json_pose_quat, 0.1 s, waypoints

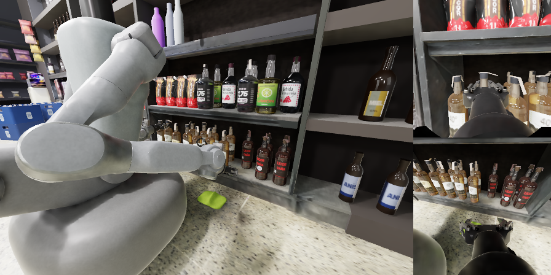R 300 -342 127, 78 20 -59, 27 -96 3, 97. L 564 328 245, 100 9 1, 9 -100 0, 29. Camera -320 -655 517, 79 54 -29, 56 -83 0
{"right": {"position": [0.300, -0.342, 0.127], "rotation": [0.048, -0.883, -0.128, -0.449], "gripper": 0.097}, "left": {"position": [0.564, 0.328, 0.245], "rotation": [0.031, -0.701, -0.033, -0.711], "gripper": 0.029}}

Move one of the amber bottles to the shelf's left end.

{"left": {"position": [0.614, 0.359, 0.247], "rotation": [0.078, -0.706, -0.083, -0.699], "gripper": 0.000}}
